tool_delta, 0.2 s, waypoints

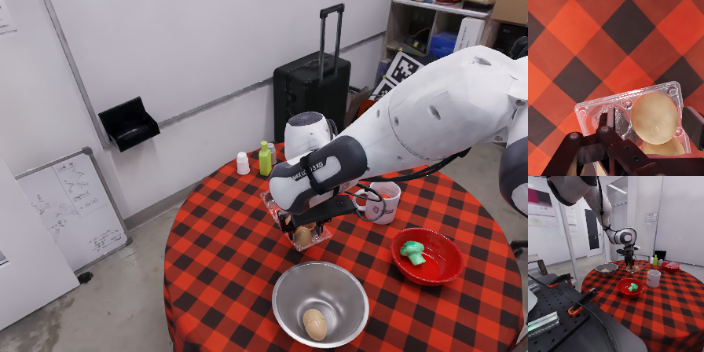R 79 704 618, 4 100 -1, -97 3 -24, 66. Camera 750, -3 63 77, 100 4 0

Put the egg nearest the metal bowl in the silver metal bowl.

R497502500497498501496
